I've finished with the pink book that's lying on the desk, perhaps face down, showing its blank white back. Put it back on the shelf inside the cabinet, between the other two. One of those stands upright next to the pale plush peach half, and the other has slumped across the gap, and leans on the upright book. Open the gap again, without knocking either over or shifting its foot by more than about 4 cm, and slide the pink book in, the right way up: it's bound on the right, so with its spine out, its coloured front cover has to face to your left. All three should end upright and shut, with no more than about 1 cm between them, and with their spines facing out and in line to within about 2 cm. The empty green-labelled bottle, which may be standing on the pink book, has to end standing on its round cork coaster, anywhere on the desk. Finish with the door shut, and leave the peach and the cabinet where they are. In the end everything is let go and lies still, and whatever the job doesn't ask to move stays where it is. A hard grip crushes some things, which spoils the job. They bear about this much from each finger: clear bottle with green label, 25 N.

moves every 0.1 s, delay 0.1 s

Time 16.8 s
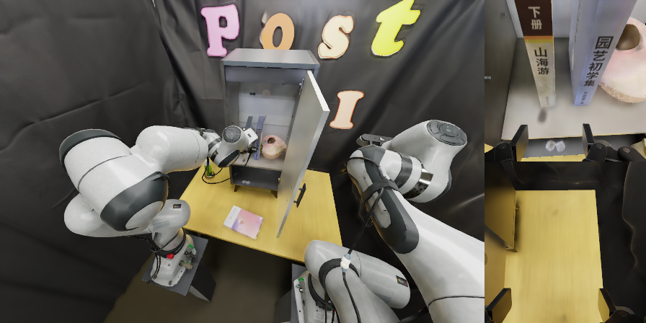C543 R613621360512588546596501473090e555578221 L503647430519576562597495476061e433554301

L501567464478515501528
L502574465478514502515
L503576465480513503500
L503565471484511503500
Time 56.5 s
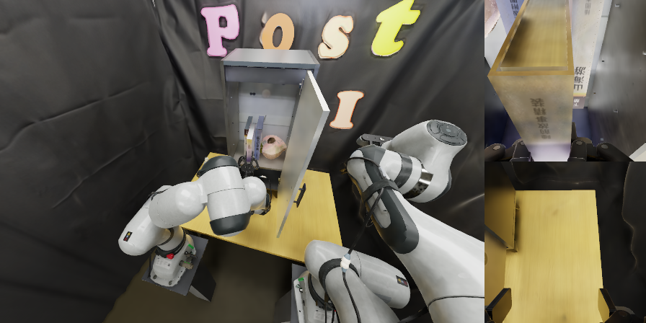C543 R613621360512588546596502473089e555578221 L508644430513436576401501517031e485588314

L515509535499502502490
L514509529
L515509525
L515510523501502502490
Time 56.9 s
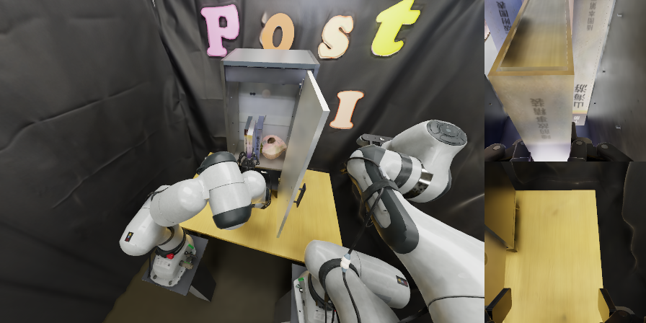C543 R613621360512588546596502473089e555578221 L509644438512438578401502517031e485588319

L515511522501502502490
L514511521501502503490
L514511520501503503490
L511512517501502503490
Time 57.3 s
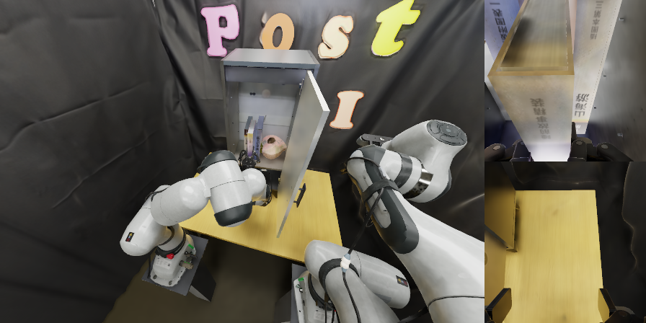C543 R613621360512588546596502473089e555578221 L510644442512439578401502517031e485589320

L509513514
L508514512501500502490
L507515511
L508515511
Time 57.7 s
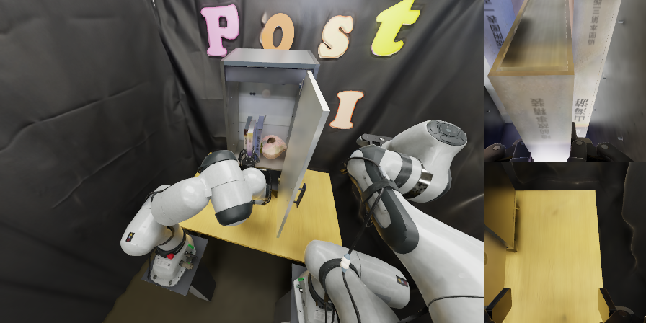C543 R613621360512588546596502473089e555578221 L509644443512439579401501516031e485589321

L507514511
L507513510
L507513510
L507513510
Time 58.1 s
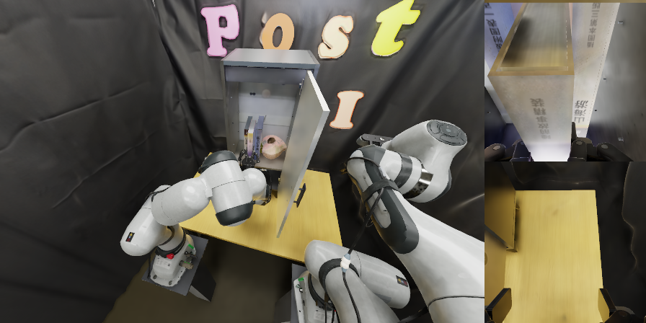C543 R613621360512588546596502473089e555578221 L510645443512439579401501516031e486590321

L507513510
L507512509
L506510506
L504506503
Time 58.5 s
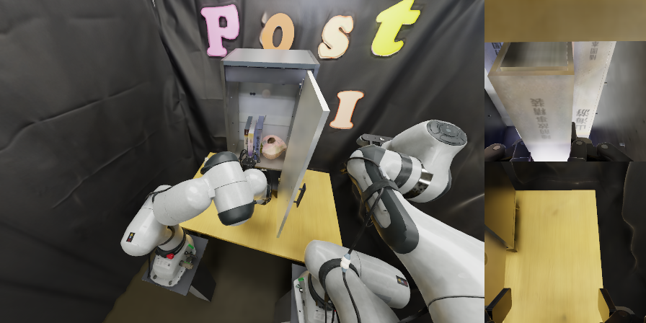C543 R613621360512588546596502473089e555578221 L511647445513439579401500516031e487592322

L502502499
L500499498
L498497497
L497496497
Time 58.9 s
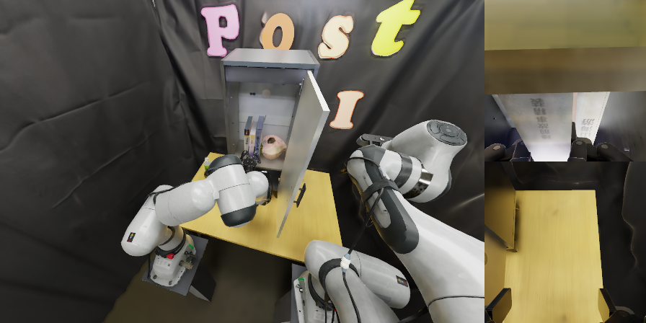C543 R613621360512588546596502473089e555578221 L512649446514439578401499517031e489595323

L497496497
L497496497
L497496497
L497496497
L498496497
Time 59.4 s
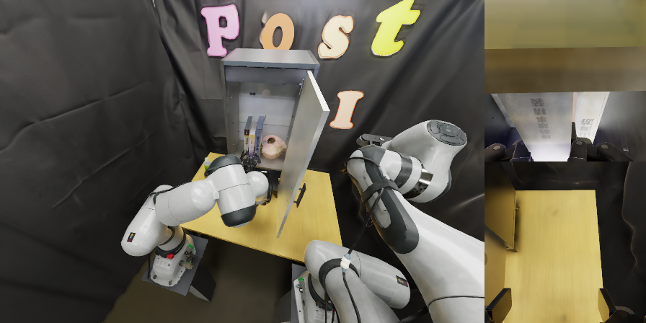C543 R613621360512588546596502473089e555578221 L512649446514439578401499517031e489595323

L498496498
L498496498
L497497499
L497498499
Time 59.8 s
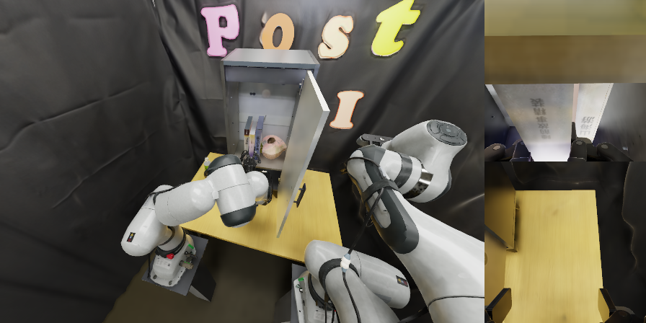C543 R613621360512588546596502473089e555578221 L512648446513439578401500517031e488595323

L498499499
hold
hold
hold
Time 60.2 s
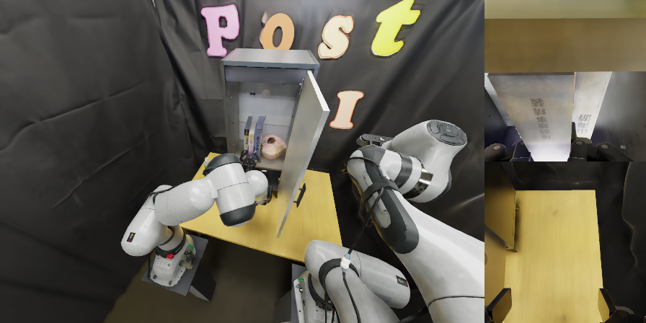C543 R613621360512588546596502473089e555578221 L511648446512439578401501516031e488594323

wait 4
L501504501
L501509501
L501509501
L501508501
L501508501501500501519
L501508501501500501519
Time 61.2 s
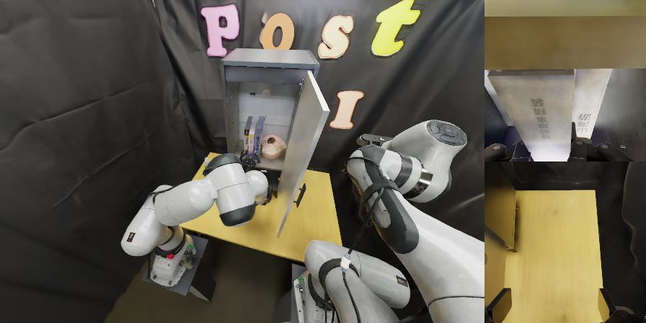C543 R613621360512588546596502473089e555578221 L511648445513439578401501516031e488594323

L501508501501500501519
L501511502499500501512
L501516504
L501516504
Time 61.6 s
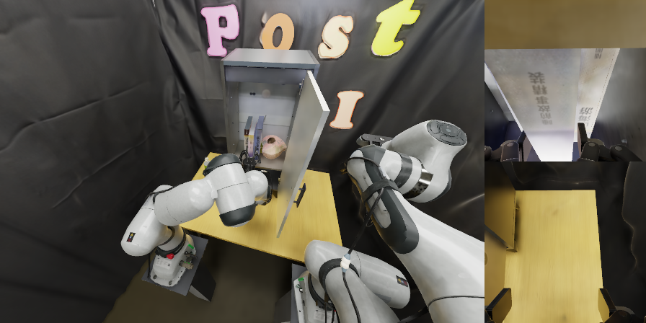C543 R613621360512588546596502473089e555578221 L511646445513437576401500517050e488594323

L501516504
L501512504
L501508503
L502503503
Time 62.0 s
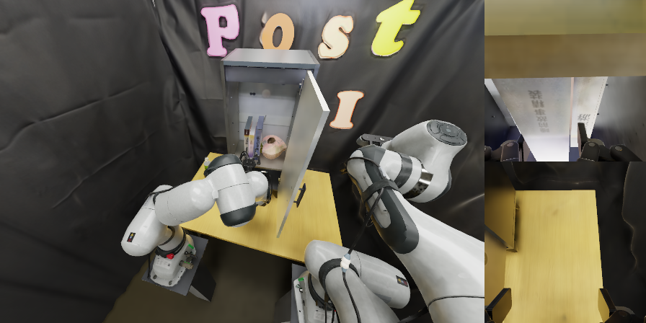C543 R613621360512588546596502473089e555578221 L511649445513439578401499517050e488594323

L502500502
L502499502
hold
L497501488
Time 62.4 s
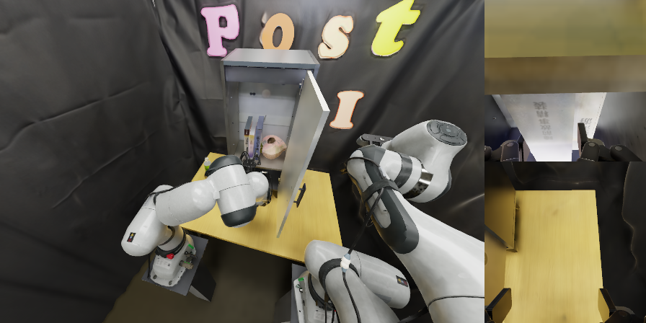C543 R613621360512588546596502473089e555578221 L512650446514439578401499517050e489596323

L494503476
L494502475
L494501470496501501500
L492500469491501503500
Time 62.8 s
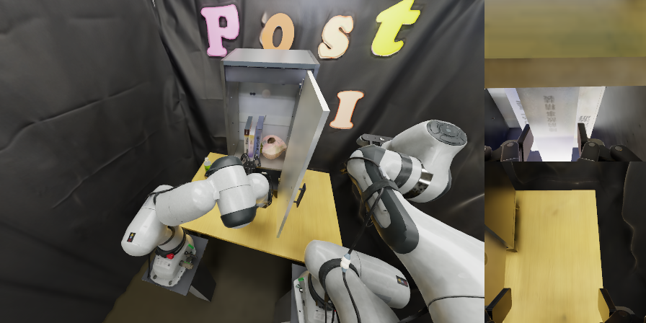C543 R613621360512588546596502473089e555578221 L511652443512440579401501516050e489595322

L491498473491500502500
L490498477484499503500
L489498481478499503500
L490499484473499505500
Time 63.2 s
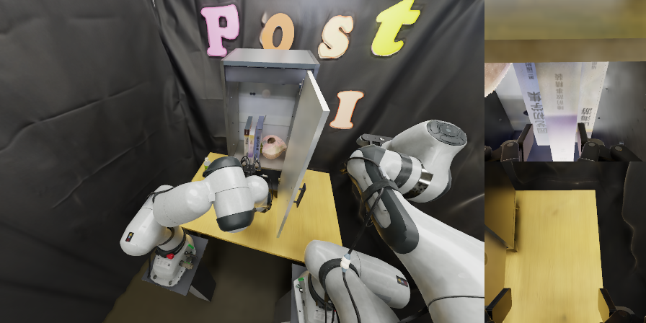C543 R613621360512588546596502473089e555578221 L512655438515446583401500517050e486591319

L490497484470499506500
L489497484470500506500
L488498482471500506500
L489498483478501505500
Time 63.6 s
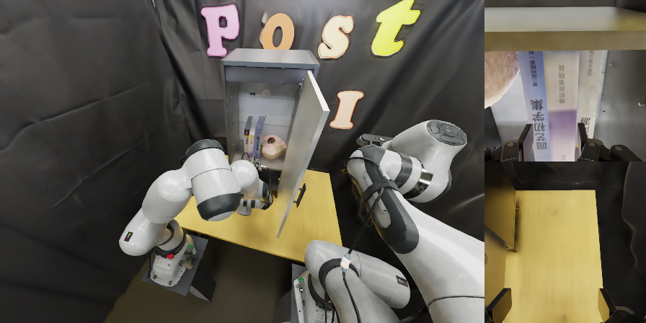C543 R613621360512588546596502473089e555578221 L511657436514468594401500515050e475575319

L490500486484502504500
L493504489488503504500
L495507493491503504500
L497506494494503504462
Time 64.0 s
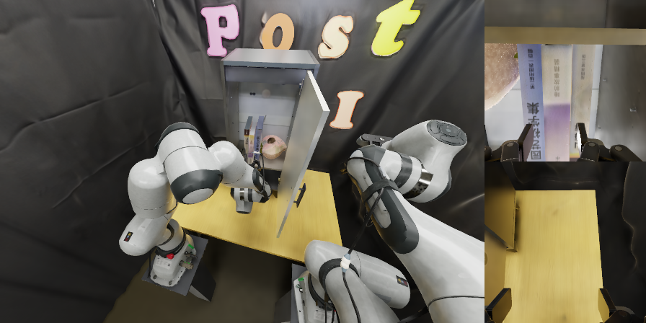C543 R613621360512588546596502473089e555578221 L510657435513484598401502513050e462565322

L497502494496503504462
L498499494497503503464
L498498494498503503480
L497498495498503503500
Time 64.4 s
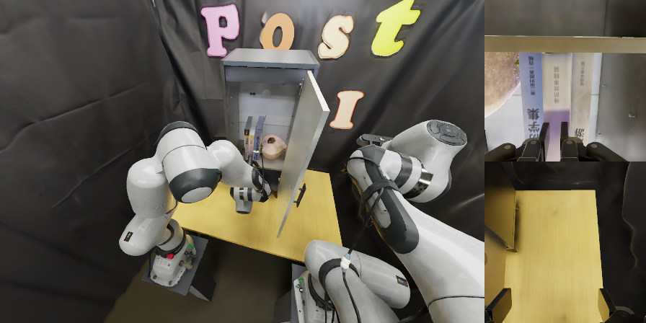C543 R613621360512588546596502473089e555578221 L510659435513487598401501514016e461564323

L497498495498503503500
L496497495498502502500
L497496495
L498495496
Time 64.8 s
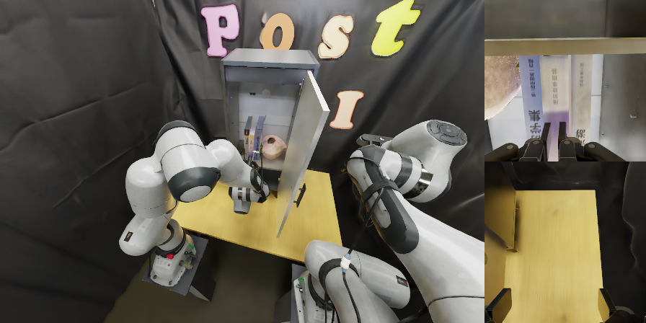C543 R613621360512588546596502473089e555578221 L509660434516488598401499516012e460563323

L500496498
L500497500
hold
L501501501
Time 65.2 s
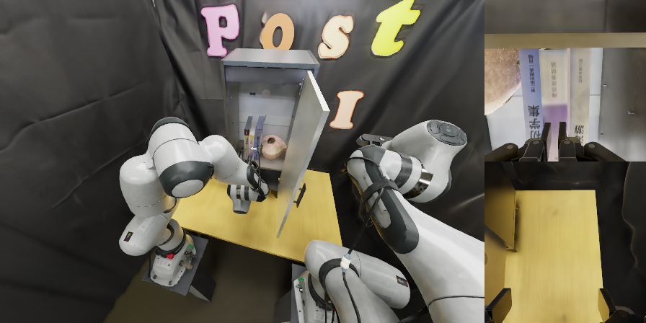C543 R613621360512588546596502473089e555578221 L509658433516489598401500516012e456561324

L501502501
L502502501
L502502501
L502502501
L502502501
L502502501
L502502501
L502502501
L502502501
L502502501
L502501501
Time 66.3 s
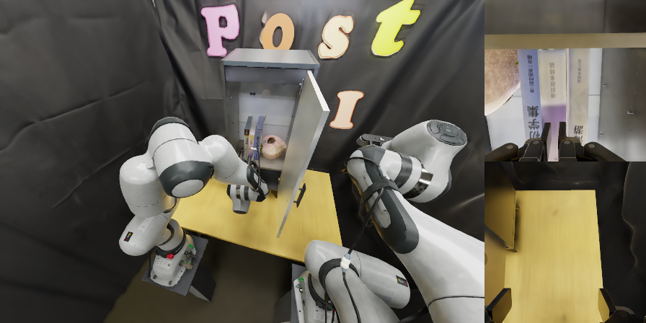C543 R613621360512588546596502473089e555578221 L508658433516489598401499516012e456561324

L503500501
L503499501
L502499500
hold
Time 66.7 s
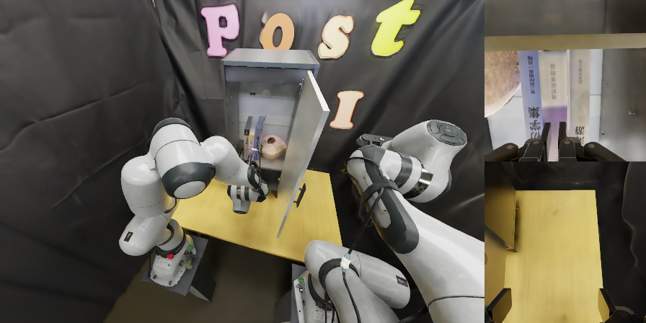C543 R613621360512588546596502473089e555578221 L509658433516489598401498516012e458562324

hold
hold
hold
hold
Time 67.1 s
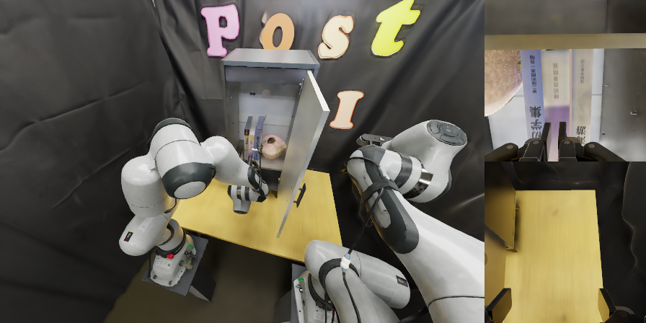C543 R613621360512588546596502473089e555578221 L509658433516489598401499516012e458562324

L500499502500501500500
L502498505
L505497509
L507497512500502500500
L509498519
L508500525
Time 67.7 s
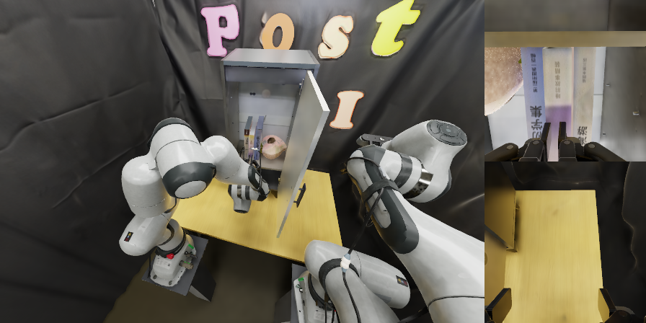C543 R613621360512588546596502473089e555578221 L510658434517488598401500517012e458562324

L507501529
L506502529
L505502525
L505502523
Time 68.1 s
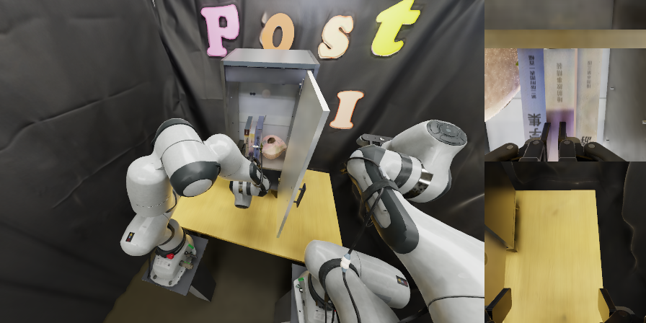C543 R613621360512588546596502473089e555578221 L512658441517489598401500517012e460563326

L504502520
L504501518
L504501517
L504500517
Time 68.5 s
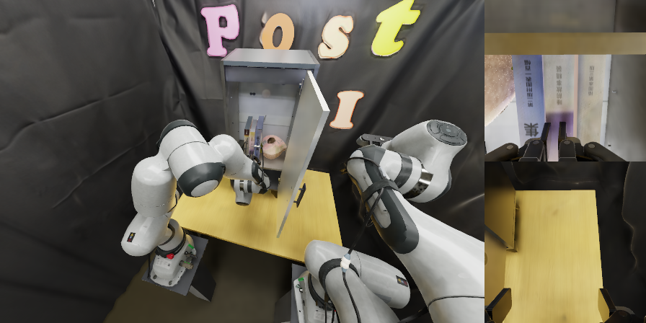C543 R613621360512588546596502473089e555578221 L512658445517488598401500517012e462565327

L503500514
L499499512499500501500
L496499510499499501500
L496499508
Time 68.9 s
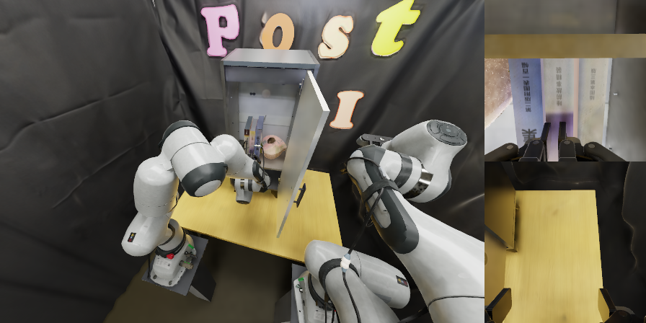C543 R613621360512588546596502473089e555578221 L513659447517488598401500517012e464566328

L497499507
L497498507
L498498507
L498498507
L498498507
L498498506
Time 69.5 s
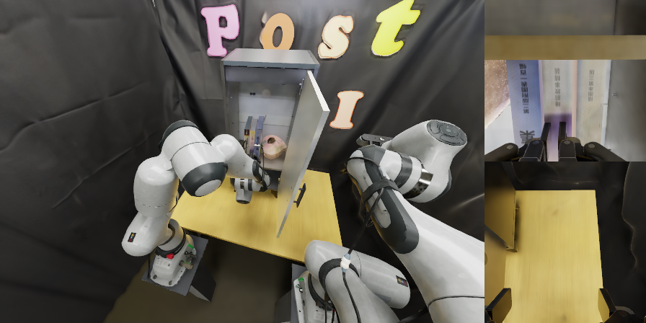C543 R613621360512588546596502473089e555578221 L512659448516489598401500517012e464566328

L499498505
L500498502
hold
hold
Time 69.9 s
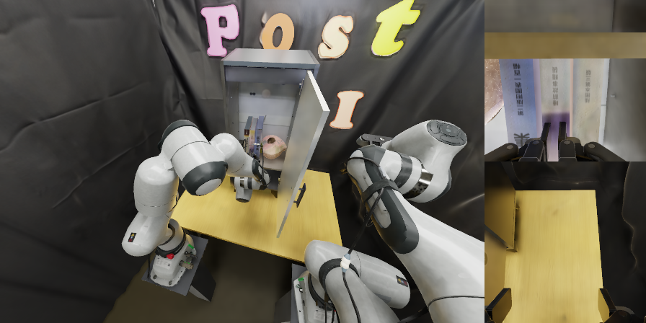C543 R613621360512588546596502473089e555578221 L512659450516489598401500516012e463566329

hold
hold
hold
hold
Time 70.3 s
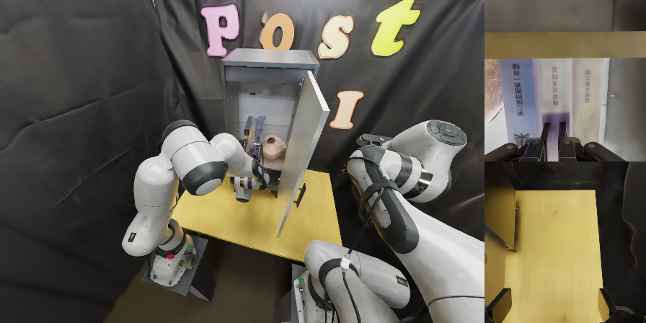C543 R613621360512588546596502473089e555578221 L512659450516489598401499516012e463566329

hold
hold
R494495500502495501460 L497499485
R487490500504490501460 L494500471
R481486500506485502460 L486499458502497500500
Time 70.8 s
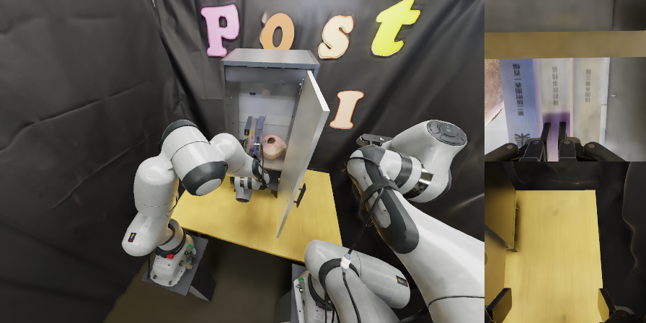C543 R613621360511588546597501474081e556578220 L512659449516489598401499516012e463566328

R475482499508483503460 L477498448502495499500
R471480497509481504460 L469497443502492499500
R475484496507486504460 L472496455501493498500
R475484496508486504466 L466495459501492498500
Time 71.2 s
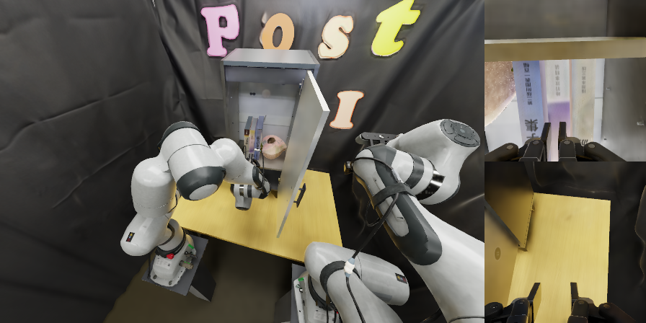C543 R609617361504586551599502488026e560580217 L510660438515486598401498515012e463565325

R474484496508485504482 L460496460501490498500
R472483497508483505490 L454497457502489498500
R476486497507486504500 L463496463501491499500
R475484497507486505500 L461499465502492499500
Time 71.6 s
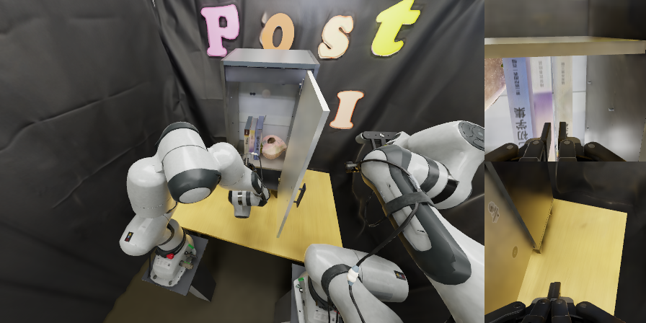C543 R603613360496583555600504502000e565584213 L503661429508484598400498508012e462564322

R474483497508484505500 L455500468502491499500
R472481497508482505500 L448502467502489499500
R477484497507486504500 L456501472502492498500
R475483496508486504500 L456502472502492498500
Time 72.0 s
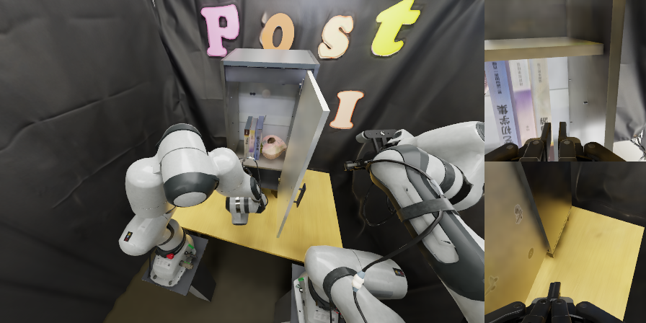C543 R599610360486580558599506515000e570586211 L494663423500483599400497500012e462564320

R474483496508485504500 L453503472503492497500
R472481496509483505500 L447505470504491497500
R476484496507486505500 L457502474504493498500
R476483496507485505500 L457503474505493499500
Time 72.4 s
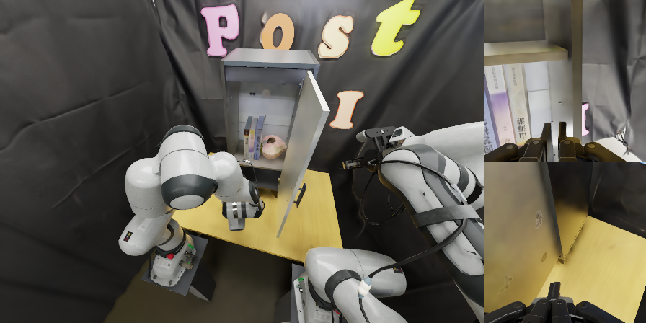C543 R594606360478577560596506528000e576589209 L483665417493483598400497492012e462564319

R474482495508484504500 L454504473505493499500
R472480495509482505500 L449506471506492499500
R476483495507486504500 L459504476506494499500
R476482495507485505500 L458504476507494500500
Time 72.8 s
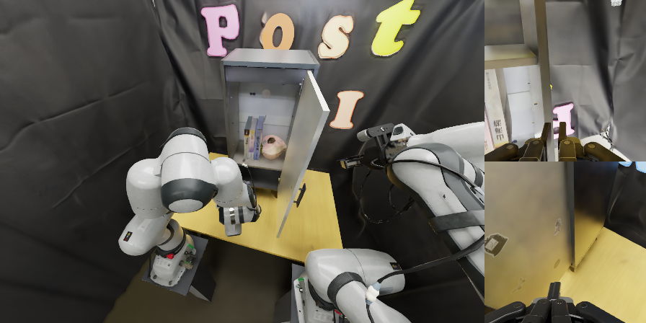C543 R588603360468573560591506541000e582591208 L473668412485483597401498484012e463566317

R475481495508484505500 L455504475507494500500
R472479495508482505500 L449504472508493500500
R477482495507486505500 L459501476507495500500
R473479494508483505500 L458501476507495501500
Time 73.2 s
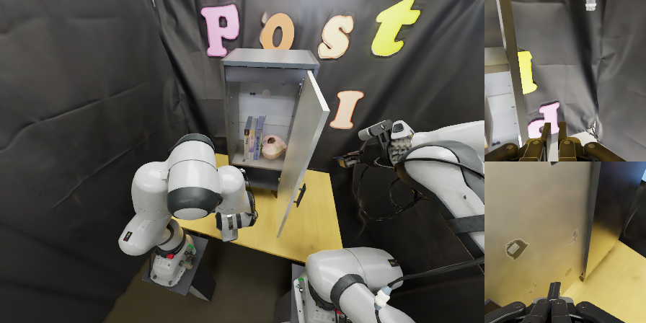C543 R583599360459570559585505553000e589592208 L463672406478481596403498477012e467569315

R469476494510480505500 L456501475507494500500
R473479494508483505500 L462498478507495500500
R469476494509480506500 L473496484506497500500
R465474493510478506500 L481493489506499500500
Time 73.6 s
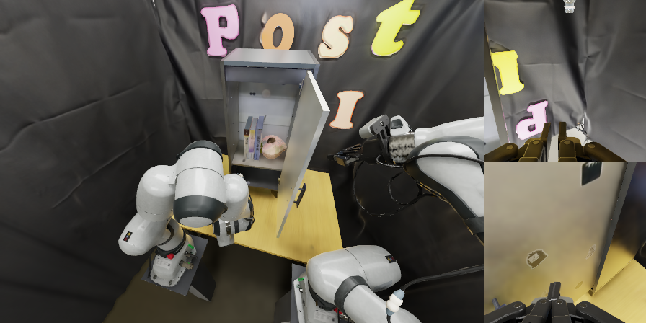C543 R577595360449565556575503566000e597593210 L454675402473479594404498472012e471572313

R456476496509480506500 L485491491505499500500
R450480499507485505500 L486490491505499499500
R454486500505490504500 L487490491505499499500
R456490503504496503500 L490492492504500500500
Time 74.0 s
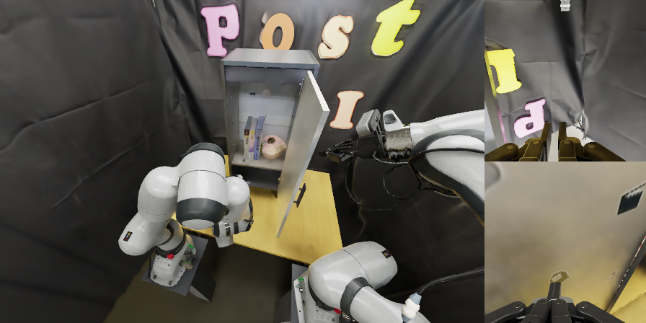C543 R568591359438561550564501577000e605593213 L453675401472477593404498471012e472573312

R456494506503500503500 L493495494
R453498509502505503500 L496497497
R449501512501508503500 L498499499
R448503515501510503500
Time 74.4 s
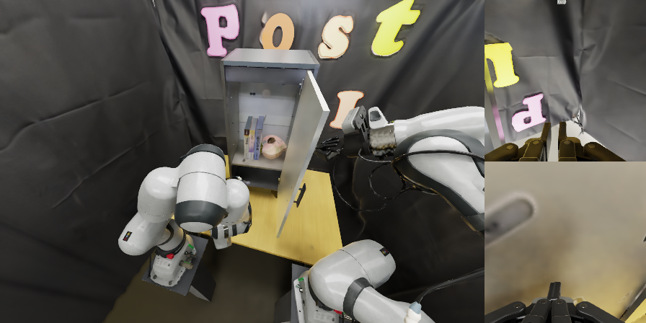C543 R556588360436558549561499580000e608592215 L450673399472474593404499471012e472574311

R447505518501511503500
R453505518500510502500
R455506522500510502500
R455505526500510503500
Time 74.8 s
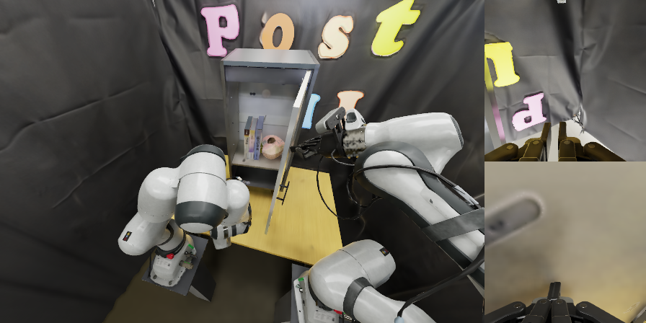C543 R541588364442557558569498572000e604589215 L450672399473474593404499472012e472574311

R459505527500509503500
R459505531499509503500
R459506534499510503500
R462505533499509503500
